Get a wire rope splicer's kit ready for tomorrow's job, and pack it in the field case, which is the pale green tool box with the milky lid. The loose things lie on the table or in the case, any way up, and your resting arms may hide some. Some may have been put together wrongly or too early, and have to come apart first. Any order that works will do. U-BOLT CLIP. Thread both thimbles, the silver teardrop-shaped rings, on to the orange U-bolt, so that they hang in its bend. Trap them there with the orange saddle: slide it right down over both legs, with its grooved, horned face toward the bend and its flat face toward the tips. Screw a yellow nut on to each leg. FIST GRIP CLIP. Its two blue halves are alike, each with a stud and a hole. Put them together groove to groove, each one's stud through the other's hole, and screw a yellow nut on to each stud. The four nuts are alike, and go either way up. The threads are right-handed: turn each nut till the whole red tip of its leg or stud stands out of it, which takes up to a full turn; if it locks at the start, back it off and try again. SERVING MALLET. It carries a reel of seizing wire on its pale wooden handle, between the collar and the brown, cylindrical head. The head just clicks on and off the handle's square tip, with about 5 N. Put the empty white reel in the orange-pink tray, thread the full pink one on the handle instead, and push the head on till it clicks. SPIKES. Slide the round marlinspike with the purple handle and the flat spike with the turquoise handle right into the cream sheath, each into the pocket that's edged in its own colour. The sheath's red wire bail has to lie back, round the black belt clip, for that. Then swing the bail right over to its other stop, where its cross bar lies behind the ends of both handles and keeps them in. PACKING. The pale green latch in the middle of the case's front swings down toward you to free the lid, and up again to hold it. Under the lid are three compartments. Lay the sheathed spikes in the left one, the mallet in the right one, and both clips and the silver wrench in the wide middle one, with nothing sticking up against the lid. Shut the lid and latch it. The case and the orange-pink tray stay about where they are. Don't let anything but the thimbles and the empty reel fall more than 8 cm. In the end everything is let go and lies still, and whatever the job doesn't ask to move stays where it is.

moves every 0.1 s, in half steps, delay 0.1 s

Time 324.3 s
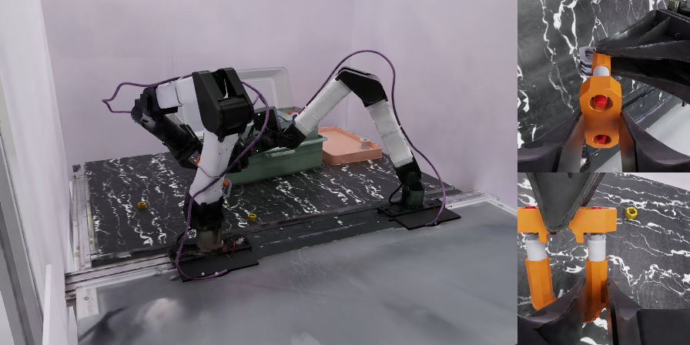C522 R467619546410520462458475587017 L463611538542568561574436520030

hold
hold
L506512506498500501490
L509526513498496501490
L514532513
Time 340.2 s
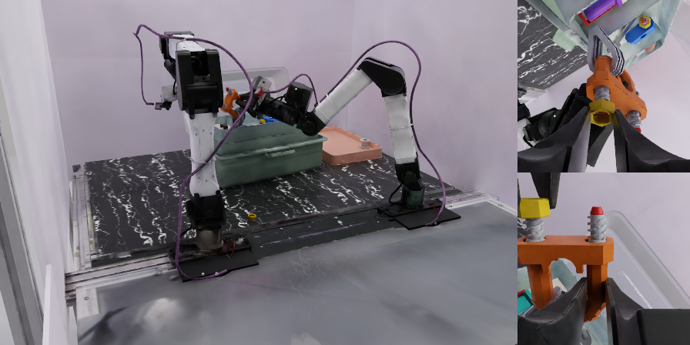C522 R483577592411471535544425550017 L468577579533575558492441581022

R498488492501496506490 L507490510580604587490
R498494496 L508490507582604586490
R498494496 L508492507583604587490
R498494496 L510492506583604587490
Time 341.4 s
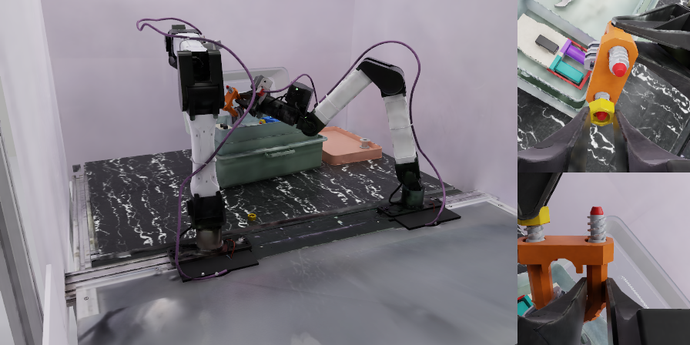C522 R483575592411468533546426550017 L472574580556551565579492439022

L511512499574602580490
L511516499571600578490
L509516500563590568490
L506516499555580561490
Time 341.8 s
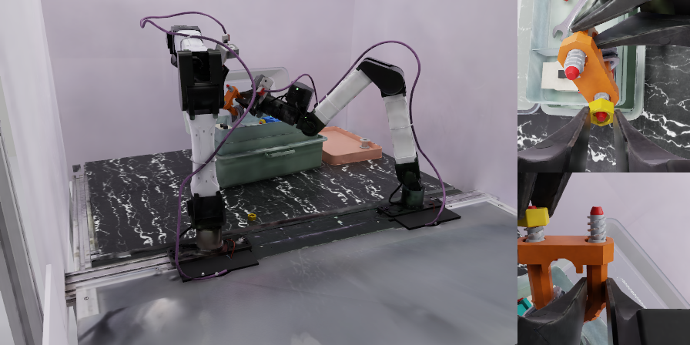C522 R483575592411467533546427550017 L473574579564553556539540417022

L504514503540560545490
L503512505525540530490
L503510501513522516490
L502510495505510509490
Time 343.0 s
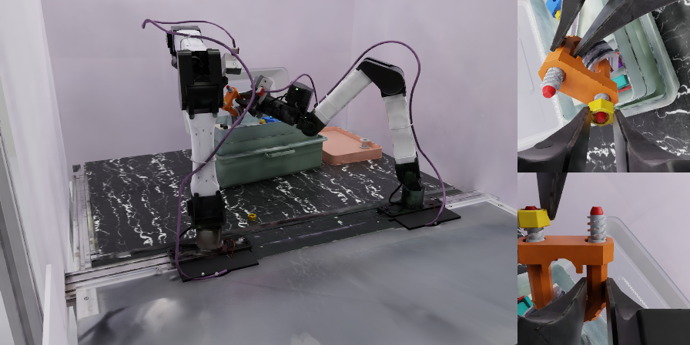C522 R483576592411469533545426550017 L473575578566557550509559420022

R501496497 L503502496
R501494497 L503500496
R501494497 L503500496
R501496497 L503500496
R501494497 L503500496
R502494499 L503500496
R502494499 L503500496
R502496499 L503500496
R502496499
R500496500 L497490495481474476490
R500496500 L492480493463448456490
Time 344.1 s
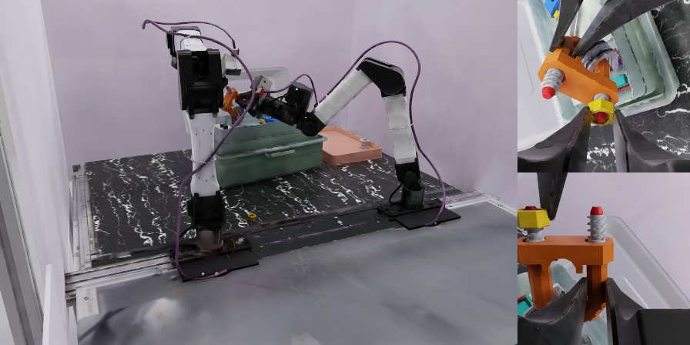C522 R483576591411469533544426550017 L473576578566557550510559420022

R501496502 L486480494442420433490
R503496505 L482482500430402419490
R504498512 L485486506426394412490
R506500515 L483486511424390409490
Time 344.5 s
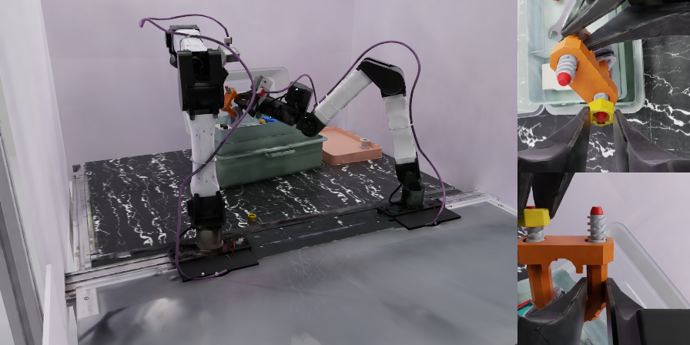C522 R482576589410468530543426551017 L472574576562553558554524419022

R507500517497506499490 L483488511424388409490
R506500515497506499490 L483490511423386410490
R506500515497506499490 L482494509421384411490
R506500515 L481496508418384410490
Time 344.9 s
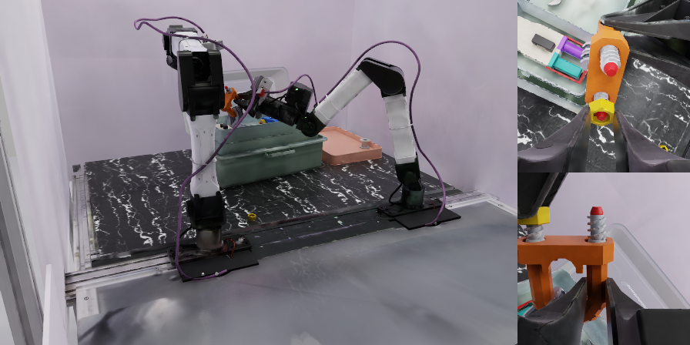C522 R482576589410468530543426551017 L471574577553553567585472455022

R505500513 L482502505418384410490
R504500512 L483510502415386409490
R505502509 L482514505416386411490
R504502507 L482516505415386412490
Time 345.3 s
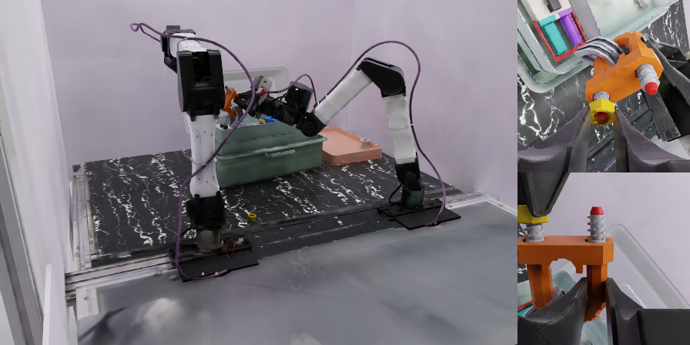C522 R482575589410468530543426551017 L469574578541560569572433516022

R504502507 L482512505415388412490
R504502507 L483508502416388411490
R503500505 L484506500416388414490
R502498504 L486504496416388415490
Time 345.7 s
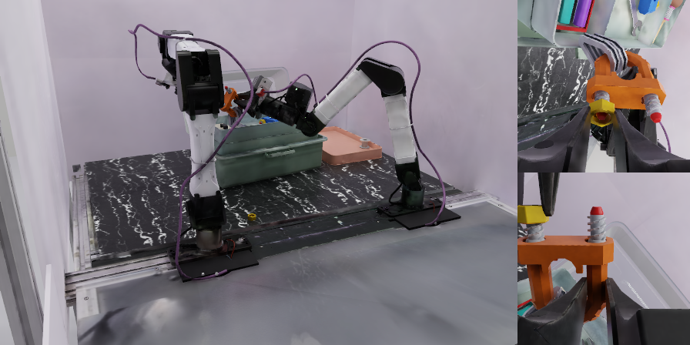C522 R482576590410468531544426551017 L468576578536569563528428563022

L486502496424396425490
L485502497432404432490
R499504503 L497508506473462478490
R499506503 L509512513511516521490
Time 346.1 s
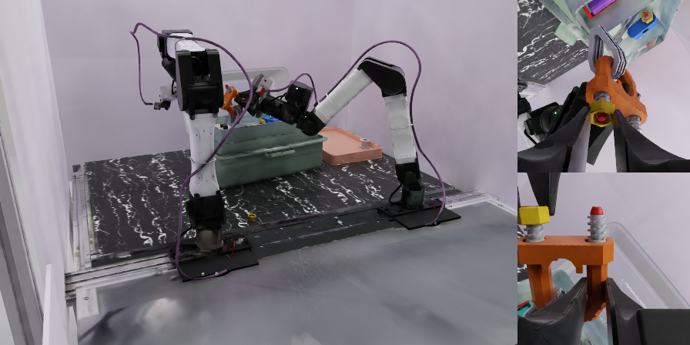C522 R482575590411468531544426551017 L468576577537576553469456584022

R501506502 L510506515549562558490
R500506500 L508500514571588578490
L509494509579600589490
R500496496 L510486506585606591490
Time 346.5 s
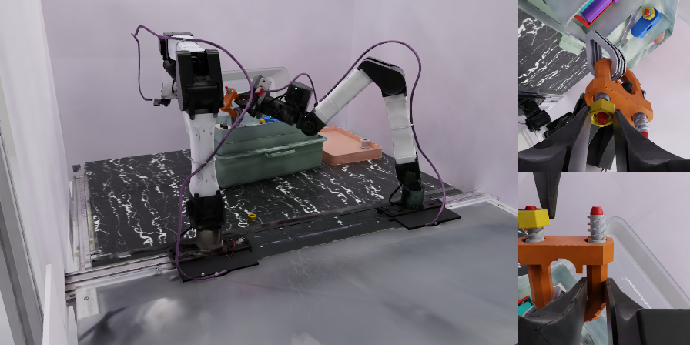C522 R482576591410470533543426551017 L468578579534573560506435576022

R500492496 L511484503585608593490
R500492496 L513484502585610591490
R500494496 L514484501586610590490
R501494497 L516486500586610590490
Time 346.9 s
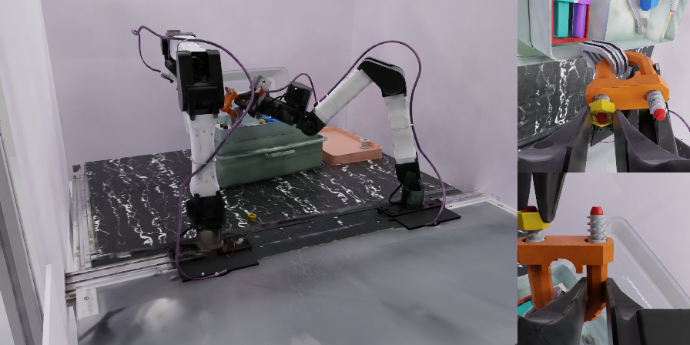C522 R482576590410470532543426551017 L469577580538563568563429531022

R501494497 L518484500586610590490
R501494497 L518480500588610589490
R502494499 L519480497585610588490
R502494499 L520480494585608588490
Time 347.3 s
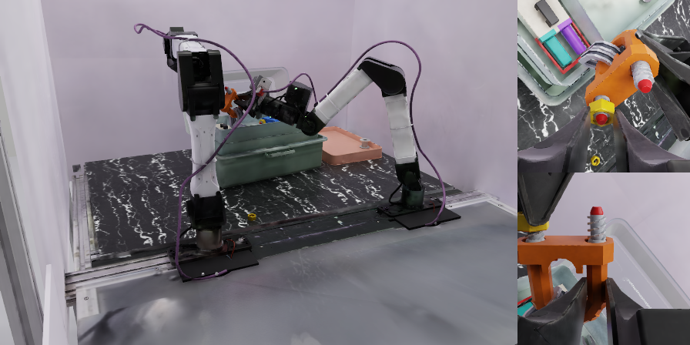C522 R482576590410470532543426552017 L471576579547555569586455477022

R502494499 L517486493584608586490
L515496494581608584490
L513500495578606583490
L512504493577604581490
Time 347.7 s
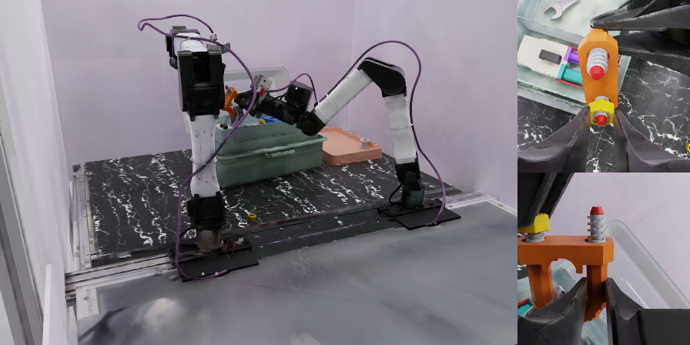C522 R482575590410469532544426551017 L473574578559551563569508428022

R500506500 L509510495568594573490
R498508501 L507510496560584566490
R498508501 L504508500541560546490
R498508501 L502508504526540532490
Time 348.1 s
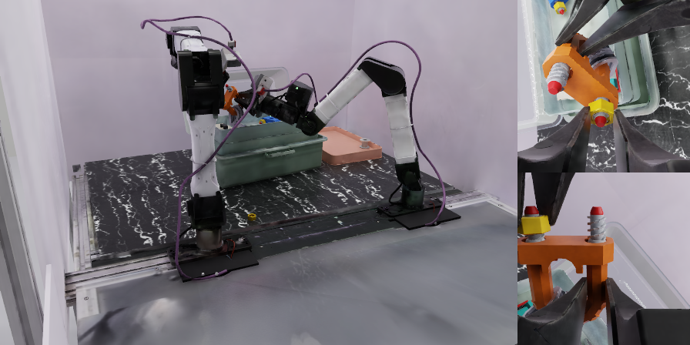C522 R483575590411468531545426551017 L474575577566554552519554418022

R498508501 L500506504512520518490
R499508498 L497504506505508509490
R499508498 L497504506
R499508498 L497504506
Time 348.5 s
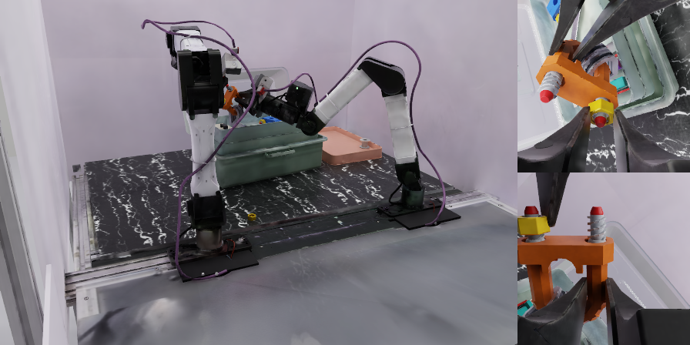C522 R483575590411468532545427551017 L474575577567555550509560421022

R499508498 L497504506
R499508498 L497504506
R499506498 L497504506
R499508498 L497504506
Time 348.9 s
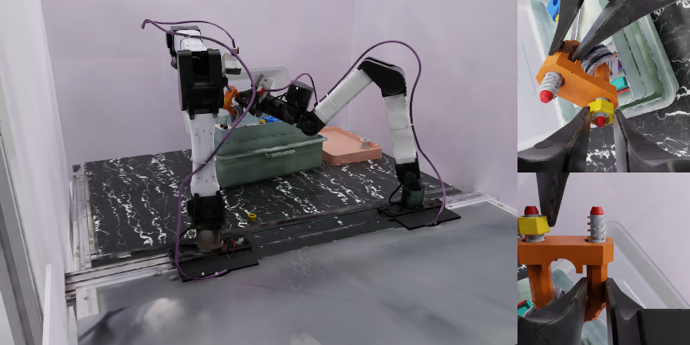C522 R483575590411468532545427551017 L474575577567556549509560420022

R498508496 L497504504
R498506496 L496504502
R497506499 L496504502
R498506501 L496502502
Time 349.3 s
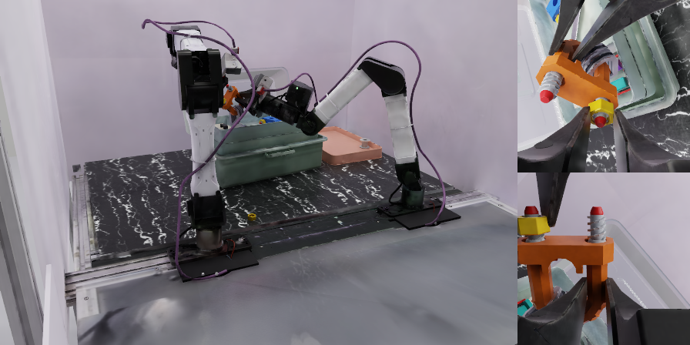C522 R483575591411468533545427551017 L474575578567556549509560420022

R500506500 L496502500
R498504496
R498504496
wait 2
L500500500500500500508
R500502500 L502500499
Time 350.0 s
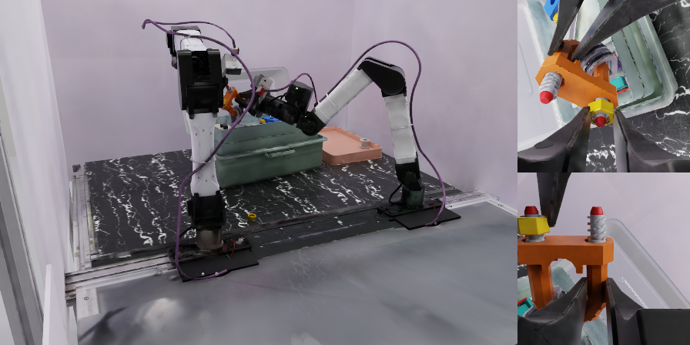C522 R483575591411468532545426551017 L474575577567556549509559420022

L502498499500500500516
L504498500501502497515
L503498501502500499512
R499508503 L501492502
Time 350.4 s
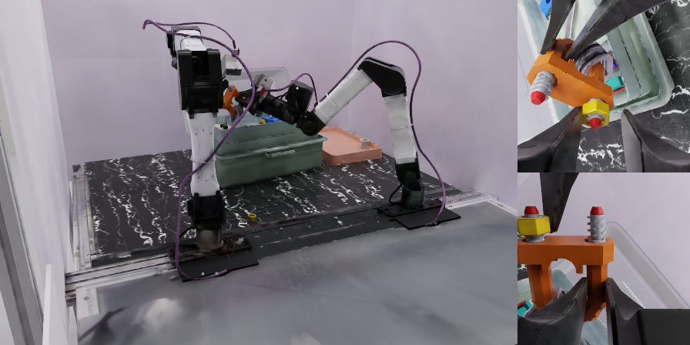C522 R483574590411467532546427551017 L474577577567558547509557418037

R499510503 L481482485502498499500
R499510503 L461472469499496498500
R499510503 L475478450491490505500
R500510504 L497492434485484510500
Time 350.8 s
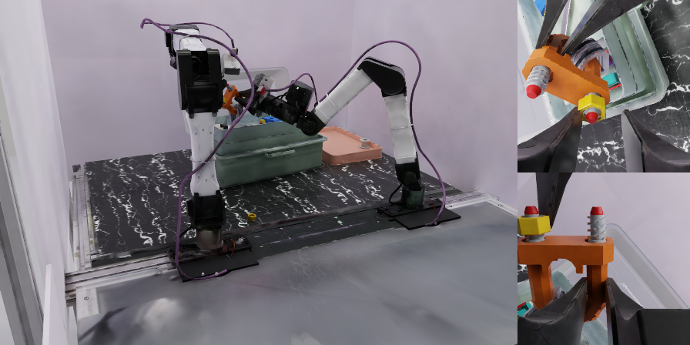C522 R483574590411467531545427551017 L470575575565560548511555417037

R500510504 L522504431483486511500
R499510503 L531502431488488511500
R506502503 L518490461497492506500
R514492504 L506488490504494503500
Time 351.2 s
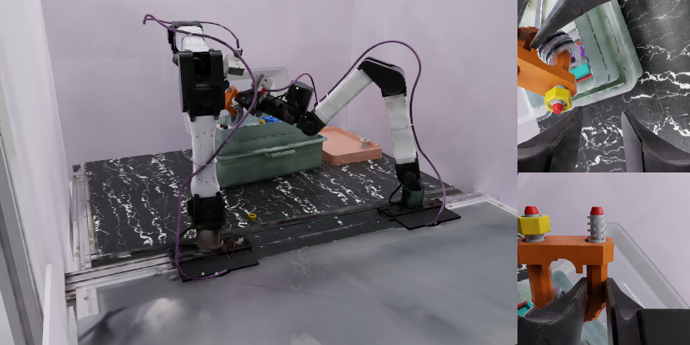C522 R483575590411468531544426551017 L474577565559567544511548413037

R537494519496502493490 L499490507
R557492531493502490490 L498490510506498499500
R583486549493506490490 L499504494499488503500
R594484561493508490490 L499516478491478509500
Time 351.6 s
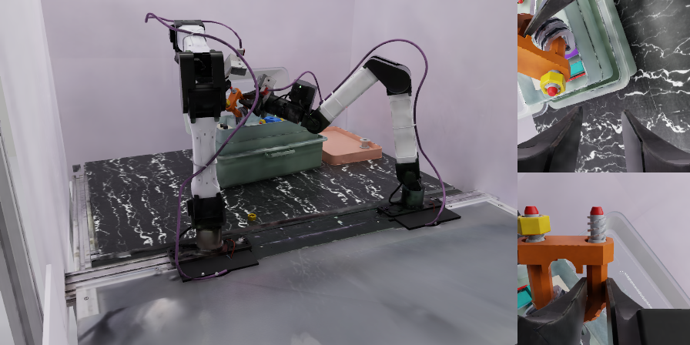C522 R489575594410473535542425551017 L473577565558569544513546412037

R580490553493506490490 L514546450479466516500
R563500541493504490490 L527560427475458522500
R535510522494500492490 L535574420474456523506
R517520511494498492490 L533582426475454522506
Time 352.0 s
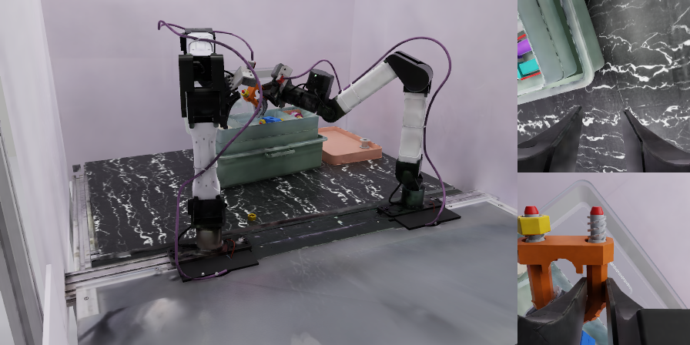C522 R502571603412476542544425549017 L480589553546581536518531407038

R504520503494496494490 L527590440478454518506
R501512497495496496490 L526598447477454517500
R501504497 L531600452479456516500
L538598453481458515500
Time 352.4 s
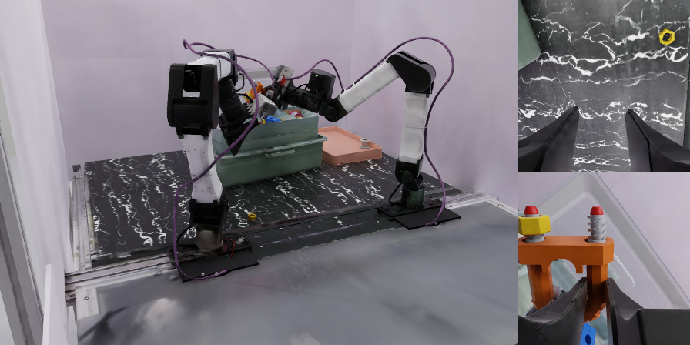C522 R502574604411480542541424551017 L487606539531592523529514405044

R501498497 L545602449479462516500
R501496497 L548608445476464515500
R502496499 L541598458482468512500
R502496499 L535590472487472509500
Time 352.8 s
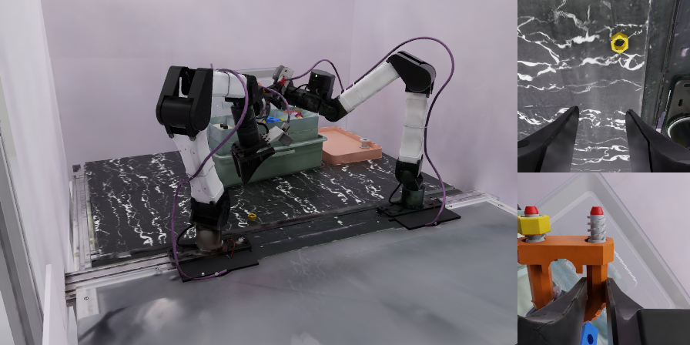C522 R502574604411480541541425552017 L494624527517598508537501407044

R502496499 L526560498499478503500
L521538514507486496500
L516518521511490492500
L513508520511494492500
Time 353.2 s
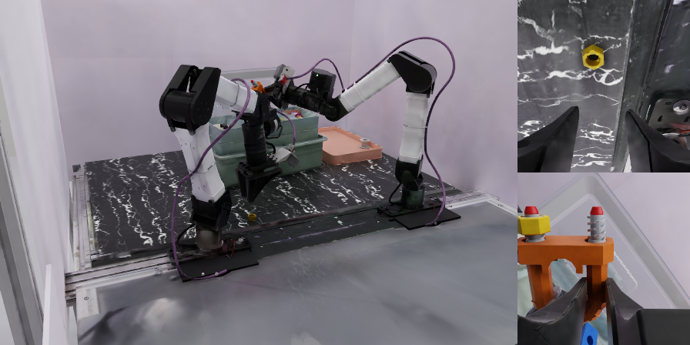C522 R503574603411480540541425552017 L496632524513599505543499410044

L510504515510496493500
L508502514509496495500
L507502512507498496500
L506502511507498496500
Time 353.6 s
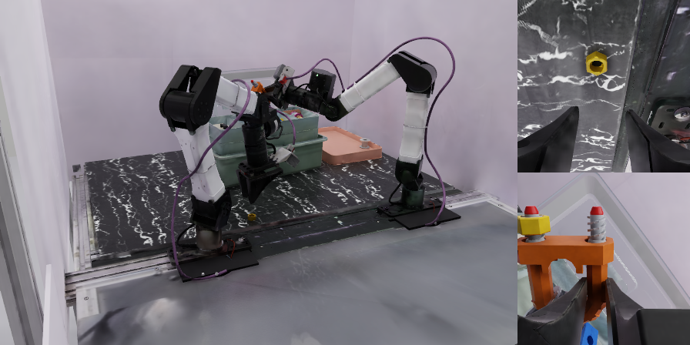C522 R503574603411480540541425552017 L496632525514599506544499410044

L505502509506498494500
L504500507504498495500
L503498505
L505496504
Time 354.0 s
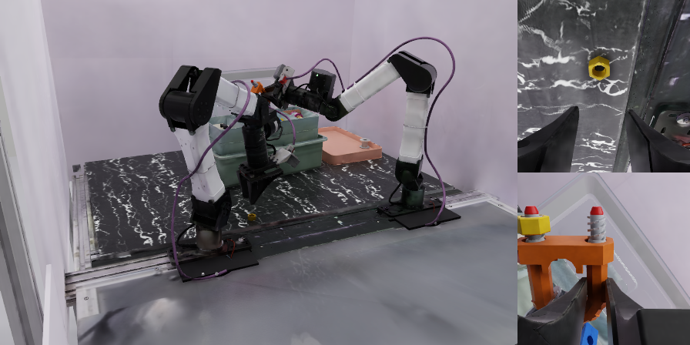C522 R503574603411480540541425552017 L497633526515598508545501411044

L503496501
hold
hold
hold
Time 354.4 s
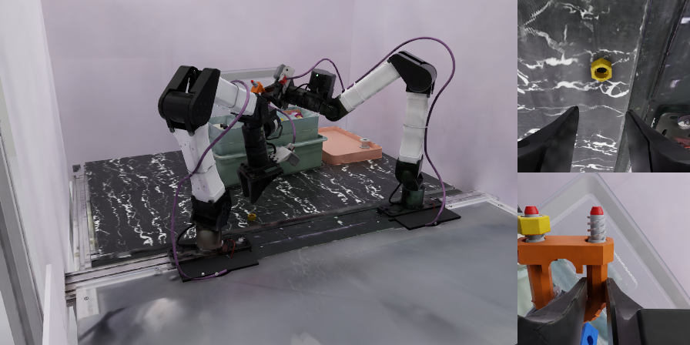C522 R503574603411480540541425552017 L497632526516598510545501411044

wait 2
L506516508502500499500
L513534516505500497500
L513554516505500497500
L509566513
L508564511
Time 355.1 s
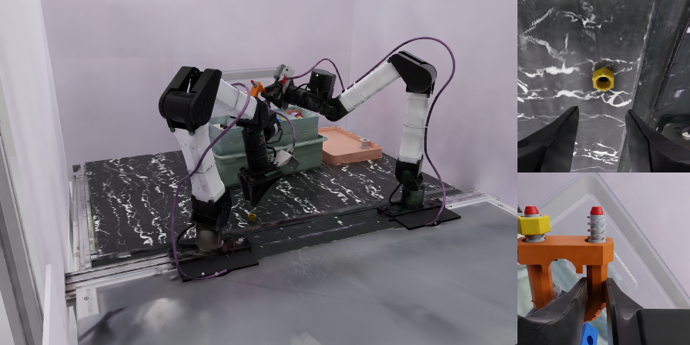C522 R503574603411480540541425552017 L497638527516598510545502411044

L507558510502498499500
L506546508
L505536504500498500500
L504524503498500501500
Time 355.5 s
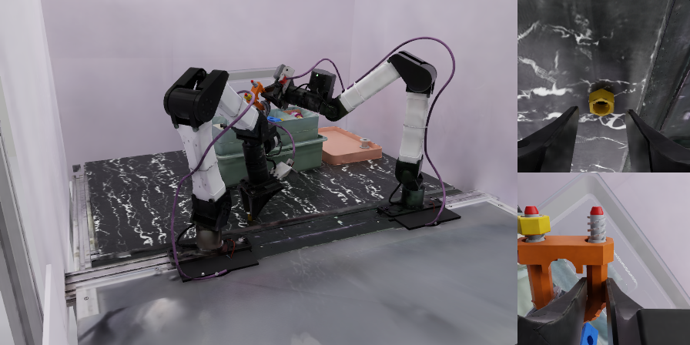C522 R503574603411480540541425552017 L497645527516598510546502411044

L503514501
L502510499
L501508497
L501508497
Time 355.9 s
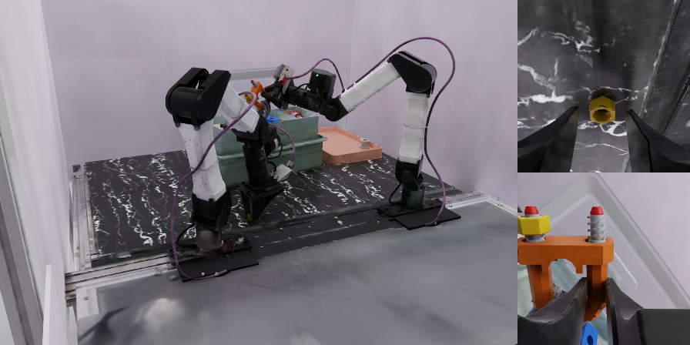C522 R503574603411480540541425552017 L498646527516598511546502411044

L501508497
L501508497
L501508497
L498506496498502501460
L499504498498502501460
L500500500500502500470
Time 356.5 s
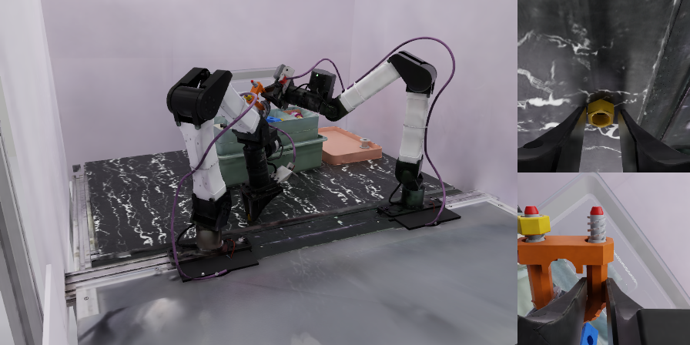C522 R503574603411480540541425552017 L498647527516598510546501411026

L500500500500502500480
L500500500500502500480
L500500500500502500480
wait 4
L501466502502494499490
L502434504503486496490
L502410512505446488490
L504396525510408481490
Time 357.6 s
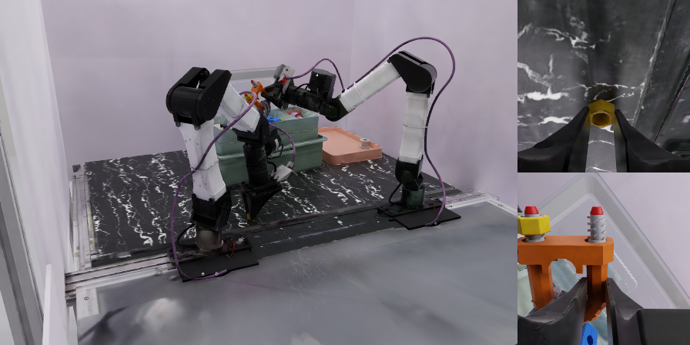C522 R503574603411480540541425552017 L498642527516598510549501413022

L504406525508380473490
L500420521505368470490
L500426521503366467490
L501424524504364464490
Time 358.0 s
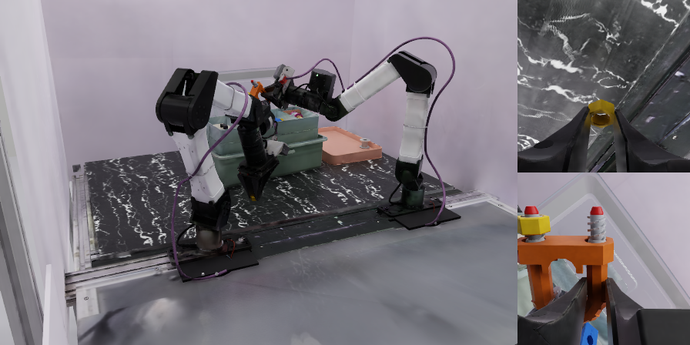C522 R503574603411480540541425552017 L499631530520595524586494450022

L501418531505364459490
L499414537507364453490
R494514463494484494490 L494412540508368451490
R488526427488470486490 L493410542509370448490
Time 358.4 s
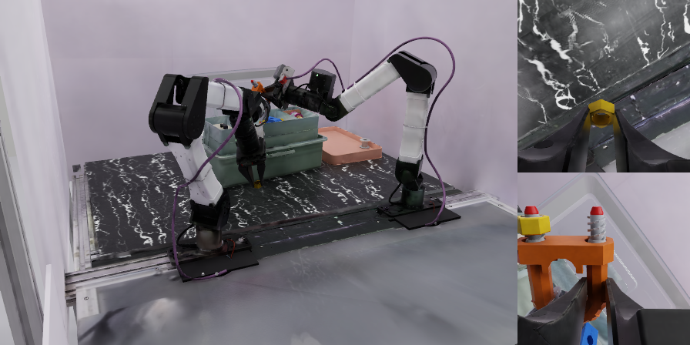C522 R503574603411480540541425552017 L500621533521590538597475507022

R495532392483454480490 L490412541509382450490
R499530367479442477490 L487414539510392451490
R510538374476436476490 L481418537509402452490
R520554392473434474490 L477420537510406454490
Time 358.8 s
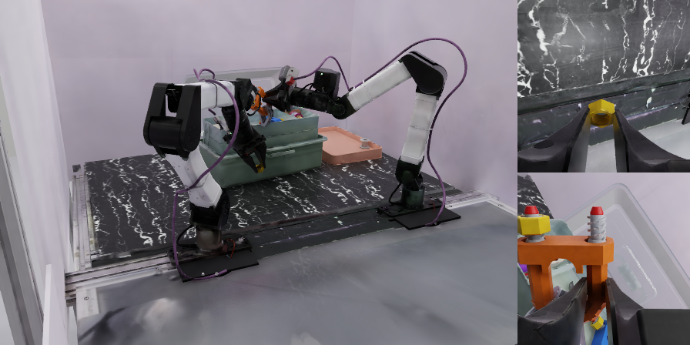C522 R504575590403488523524426562017 L500611537520585549574454549022

R519586408470432469490 L473420535510412454490
R518608415468428465490 L470420534511414453490
R512626428467430463490 L469424532511418453490
R507634433467432463490 L469426530512422455490
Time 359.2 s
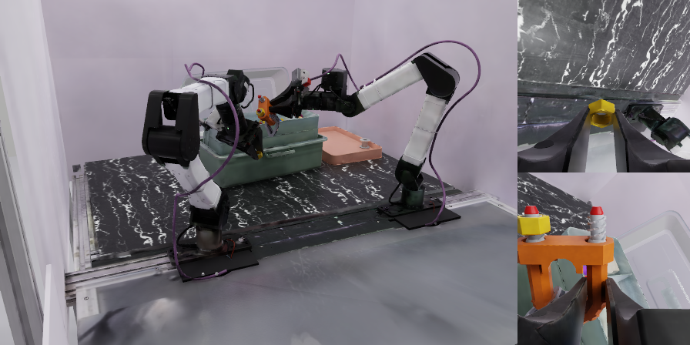C522 R508583579400499495497431573017 L497603540518580557540441570022

R491624432469436467490 L471436531511432460490
R486614431472442469490 L475442534513438464490
R483600421473446471490 L478460535509448470490
R481584413475450475490 L479470534509454475490
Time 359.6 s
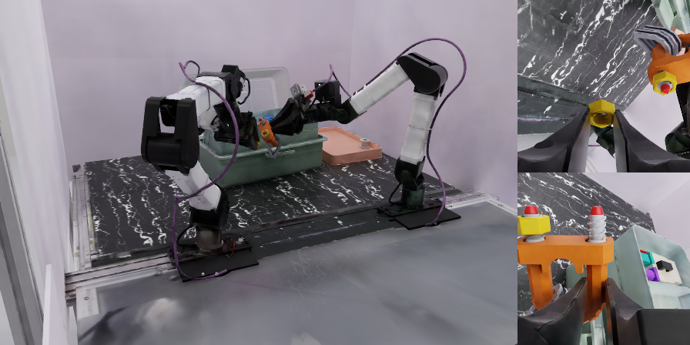C522 R506599573405510470470442575017 L496598542516577562510437577022

R477566415477456478490 L487484534508466485490
R473552410481460481490 L490494532507476492490
R480532429484468486490 L492498527507484496490
R486522448487476489490 L489494522508488498490
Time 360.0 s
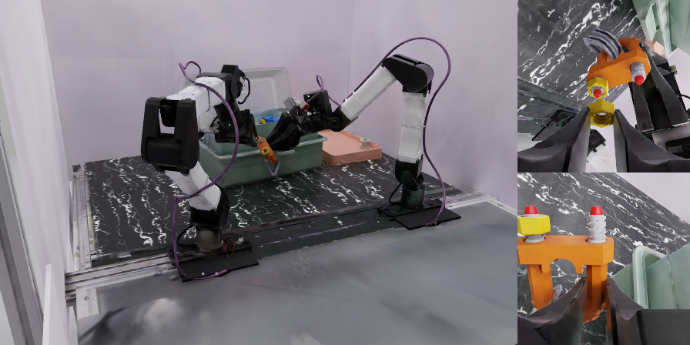C522 R503608564411514456455449573017 L495598544515576563499436577022

R493514470488484490490 L490490519509488500490
R495512478488488490490 L489488517509490500490
R494510480489488492490 L491488516507490501490
R494510480491488491490 L488488516508490502490
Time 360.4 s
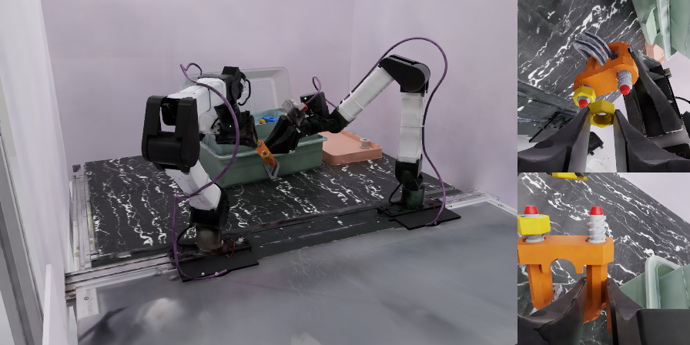C522 R502609561413515453452450572017 L496599545514576563497437577022

R494510480491490491490 L491488514507492501490
R494508480491490491490 L492490511505494502490
R498508483492492493490 L497492506
R502510487494494492490 L499494503
